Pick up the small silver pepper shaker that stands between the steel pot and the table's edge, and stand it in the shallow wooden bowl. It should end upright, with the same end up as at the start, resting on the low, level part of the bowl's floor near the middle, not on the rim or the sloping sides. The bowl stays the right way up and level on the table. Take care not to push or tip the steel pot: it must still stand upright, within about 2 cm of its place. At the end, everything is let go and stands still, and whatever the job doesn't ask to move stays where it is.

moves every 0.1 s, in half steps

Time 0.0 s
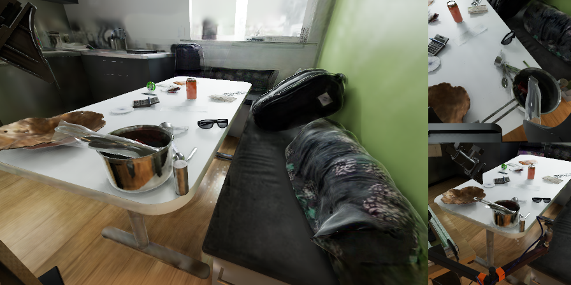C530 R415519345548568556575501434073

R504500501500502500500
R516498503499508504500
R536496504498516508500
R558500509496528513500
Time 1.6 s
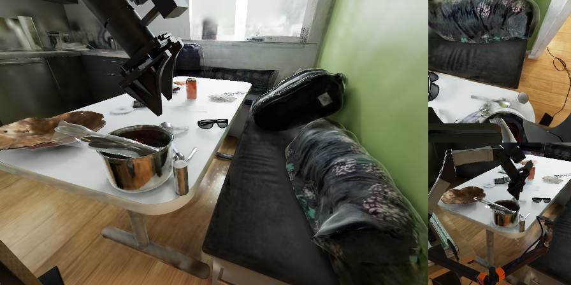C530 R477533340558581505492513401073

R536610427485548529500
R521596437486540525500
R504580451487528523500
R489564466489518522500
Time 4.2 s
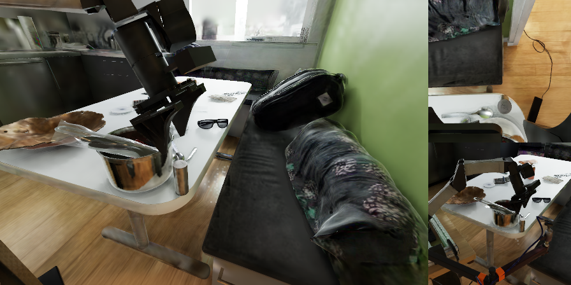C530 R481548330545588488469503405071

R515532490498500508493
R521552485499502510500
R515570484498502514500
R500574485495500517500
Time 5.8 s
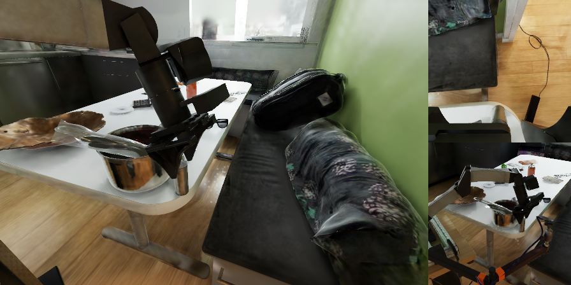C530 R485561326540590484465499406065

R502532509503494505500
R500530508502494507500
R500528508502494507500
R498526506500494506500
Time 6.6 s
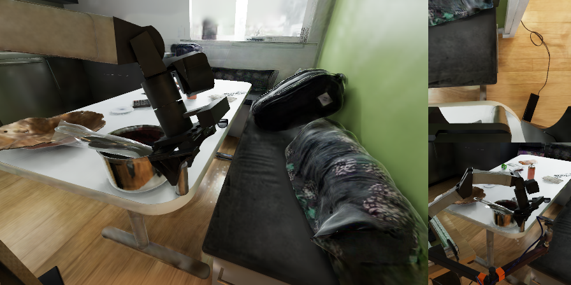C530 R485566326537592485468497405065

R506488502
R502494501
hold
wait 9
R496502499500502500493
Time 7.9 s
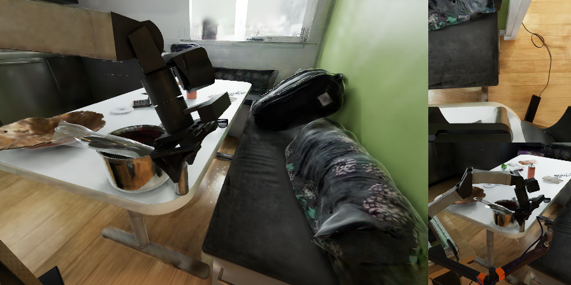C530 R485565327539591485468498405064

R498502499500502500493
R498502499500502500487
R498502499500500500487
R498502499500500500493
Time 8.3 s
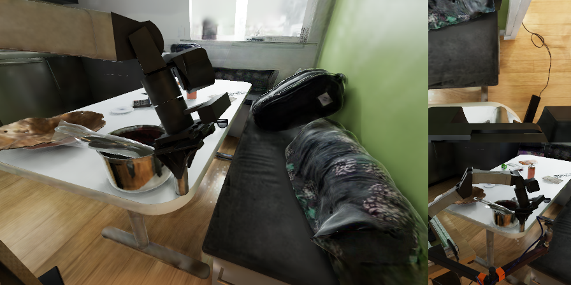C530 R485565327538591485468498405041

R498502499500500500487
R501496502502500499487
R505492504503500497487
R504490501501500498487
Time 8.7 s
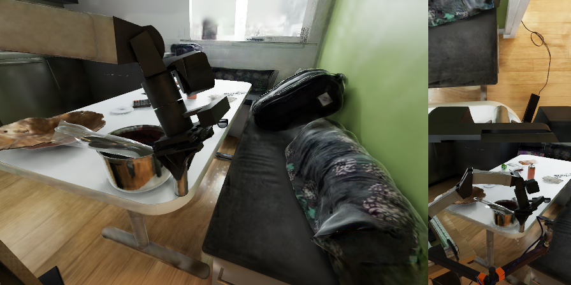C530 R485566327537592485468497405030

R504492501501500498493
R504490501501500498487
R504492501501500498493
R504492501501500498493
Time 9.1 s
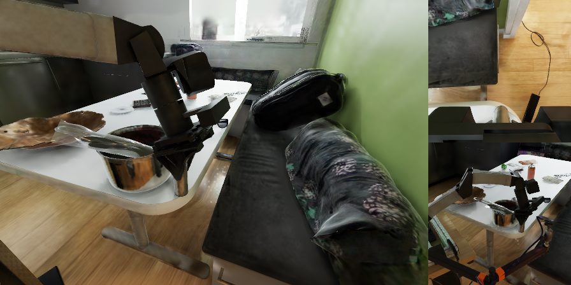C530 R485566327537592485468497405029

R503446488502500494493
R504402474505500491490
R491364460504498487490
R475340449503496488490
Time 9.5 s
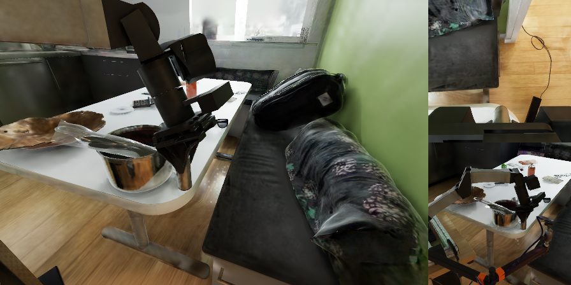C530 R487558324541590486467501406029

R469366457502496492490
R451366469502488494490
R436370475499480496490
R410370488498474501490
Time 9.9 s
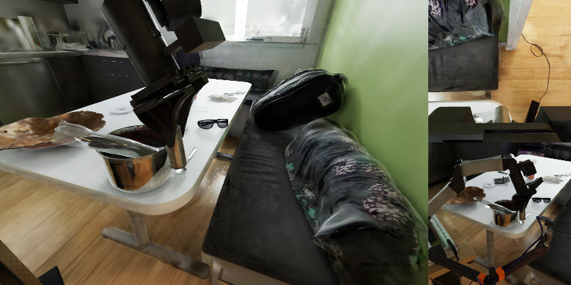C530 R483539320548587490471505404029

R390366497497470503490
R373378513496468507490
R361392526493464508490
R365418535495464509490
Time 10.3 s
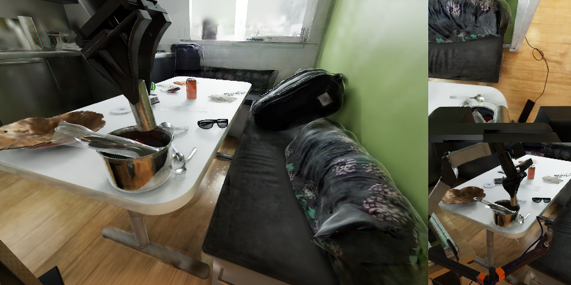C530 R470520322550586496483505401029

R373438535495466509490
R384454526495470509490
R417472511496480507490
R418480515494480507490
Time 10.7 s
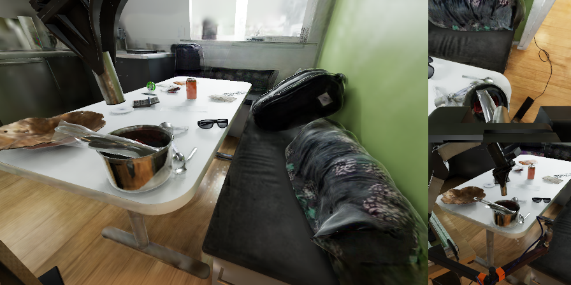C530 R456512327550587502496504400029

R415482521494478507490
R402480529494474505490
R418478522497478503490
R417480519497478503490
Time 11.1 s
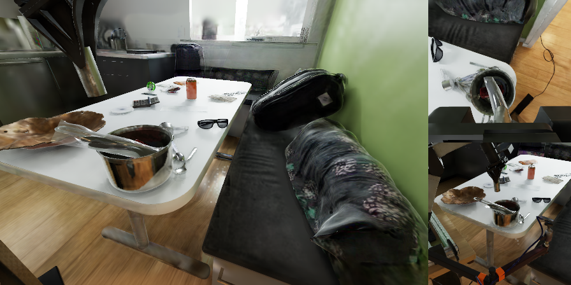C530 R445511334548588507508503400029

R418486522497478503490
R407496527494476507490
R424496523494480505490
R424498525494480505490
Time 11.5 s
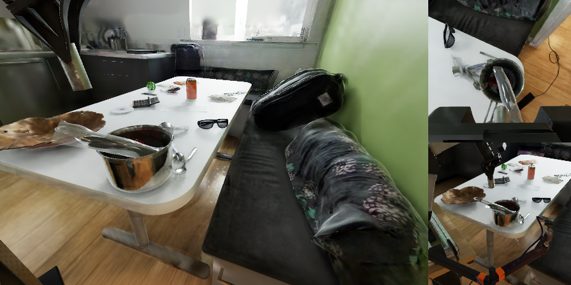C530 R435510340546588511519503402029

R422506523494480507490
R411510526491478508490
R428506518494482507490
R427508520494484505490
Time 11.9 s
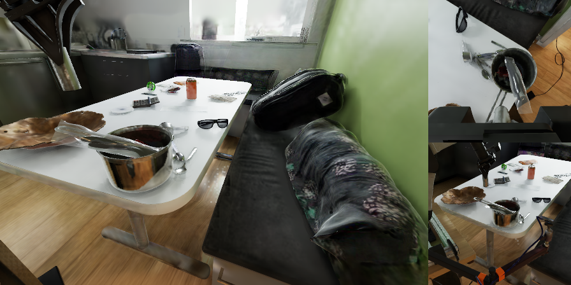C530 R424513347541590514531501405029

R426514518494484505490
R418520524494482505490
R437512521498486501490
R442514527501486498490
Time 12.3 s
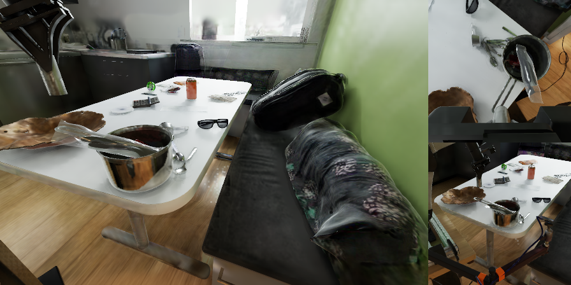C530 R413517351536592514541498409029

R447518532504486495490
R439524538506482495490
R454512534506486493490
R458514538509488492490
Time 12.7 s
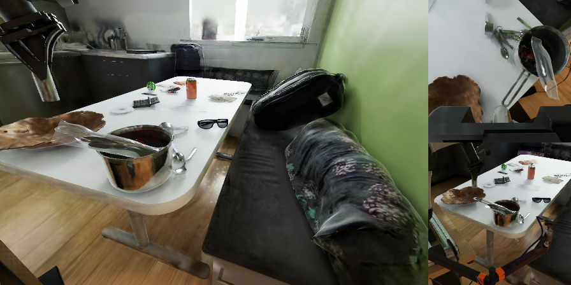C530 R403522356533593516550498413029

R459520540509488492490
R450532543506484493490
R460522536506488493490
R461524539509488492490
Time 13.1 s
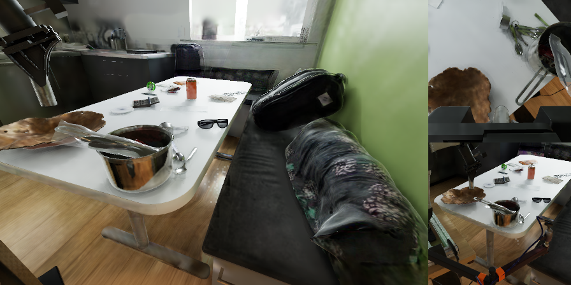C530 R395527362531593520557498418029

R463532541509490492490
R453542545506488493490
R464528537506490493490
R465532542507490492490
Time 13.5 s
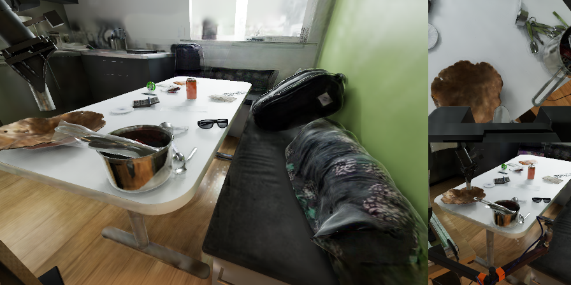C530 R387532368530592524564500423029

R467546542504492493490
R459562546502490494490
R468554537500494494490
R467564540498494493490
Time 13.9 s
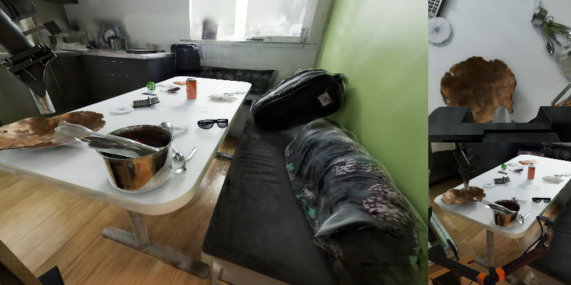C530 R381537373528592528569501427029

R469568541498496493490
R464574544498494493490
R470566537497496495490
R476560532
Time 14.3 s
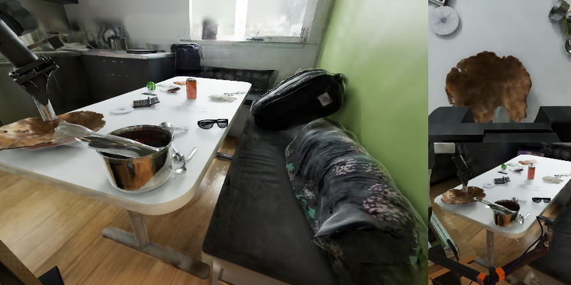C530 R374545379527592529572501431029

R484552527500502494490
R485550523500502494490
R484548520498502493490
R487546515497502495490
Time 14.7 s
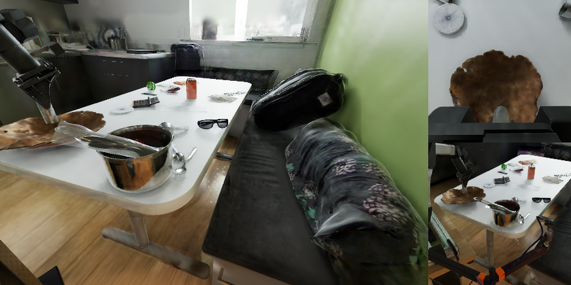C530 R371549383527591530572502431029

R492542512497504495490
R495538511498504493490
R495538509496504493490
R493540508495502494490
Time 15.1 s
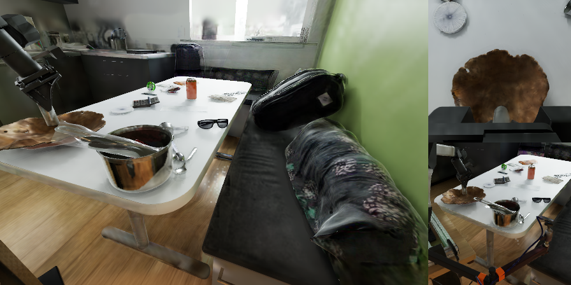C530 R369552384527591530572502431029

R494540507495502494490
R496532505497502495490
R499526504498502493490
R502524501498502493490
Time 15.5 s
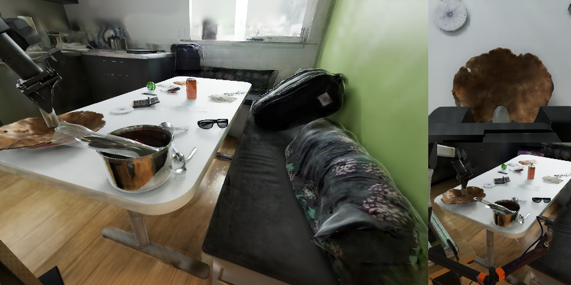C530 R368553385527591531572502431029

R502524499495502494490
R503524497495502494490
R503524497495502494490
R503522497495502494490
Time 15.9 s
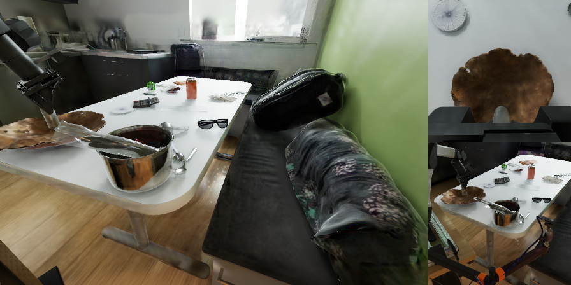C530 R368555386528591530572500430029

R501518496
R501508498
hold
hold
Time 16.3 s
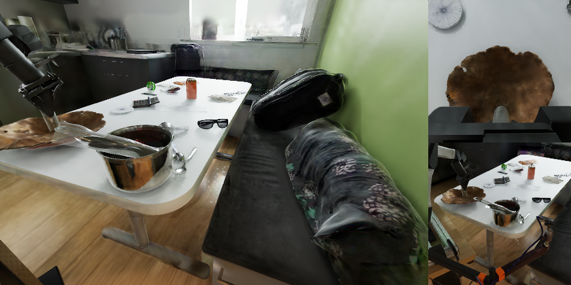C530 R369557385530591528571498430029

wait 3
R498506501
R494516500
R494516500
R494520498
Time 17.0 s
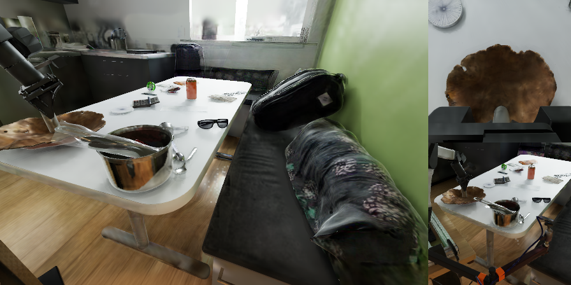C530 R368558385530591528571498430028

R498518501
R499520502
R500522500
R500524500
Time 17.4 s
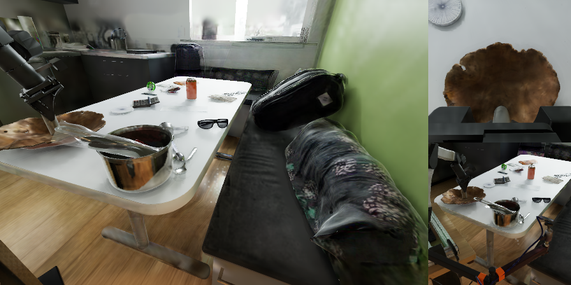C530 R368560385530591529571499430028

R498524499
R499520502
R499514502
R499508502
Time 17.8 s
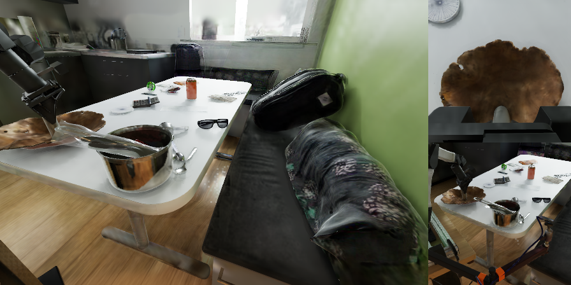C530 R368563385530591529571499430028

R500504500
R501504498
R499504498
R499504498
hold
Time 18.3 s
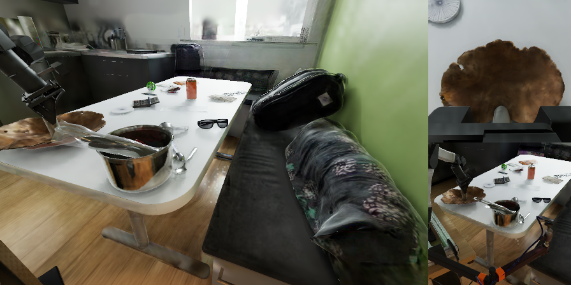C530 R368563385530591529571499430028

R501502498500500500540
R500502500500500500540
R500500500500500500537
R500500500500500500516
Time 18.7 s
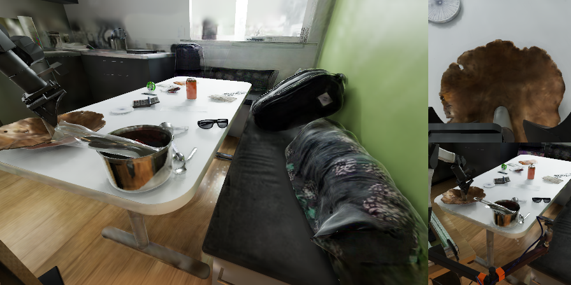C530 R368563385530591529571499430072

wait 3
R497484495
R494466492
R486434485
R482400478
R477362472
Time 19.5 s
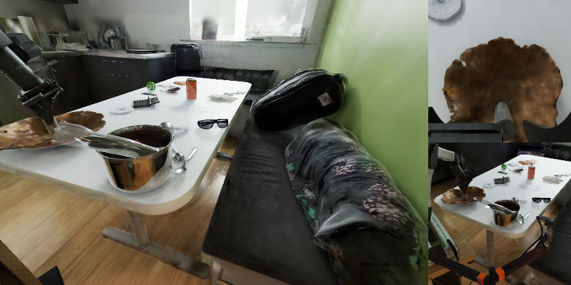C530 R365560385530591527572498430072

R476336468
R485362466
R494404465
R501448461
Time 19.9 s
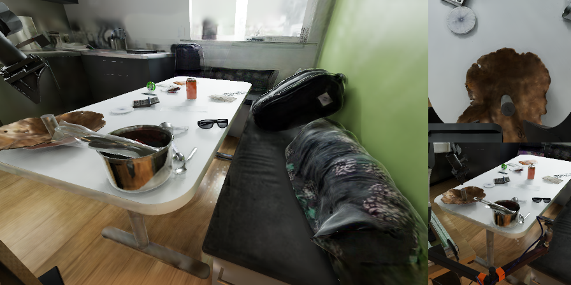C530 R362544385530590531572500430072

R504468466492502500500
R504468474
R504466478
R502468486
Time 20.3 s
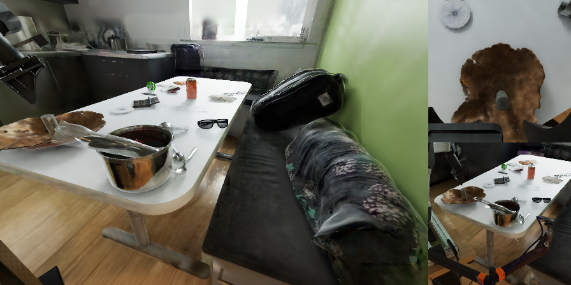C530 R363544381530592527572497430072

R502472492
R501476496
R502484501
R501494502
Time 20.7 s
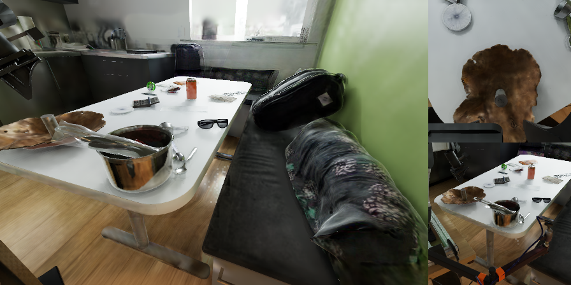C530 R363540380530591528571498430072

hold
R499504502
R499504502
R499504502
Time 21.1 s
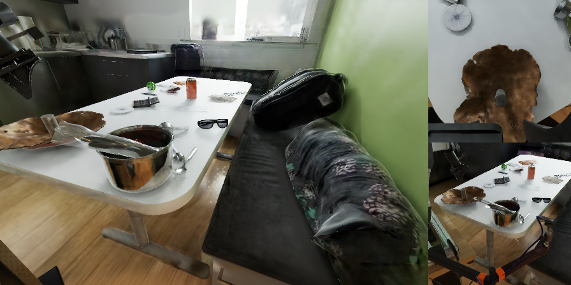C530 R363540381530591528571498430072

R499504502
R499504502
R499504502
R499504502
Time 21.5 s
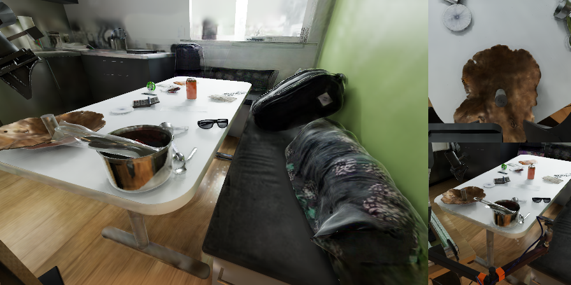C530 R363540381530591528571498430072

R499504502
R501504502
R501504502
hold
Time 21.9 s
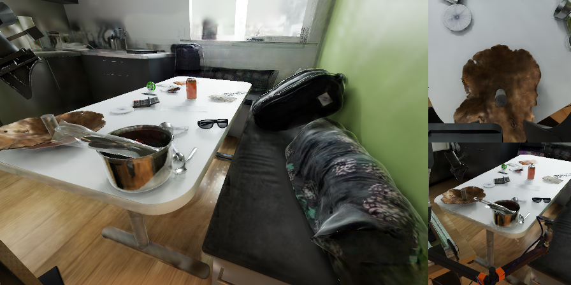C530 R363540381530591528571498430072

R499504502
R499504502
done
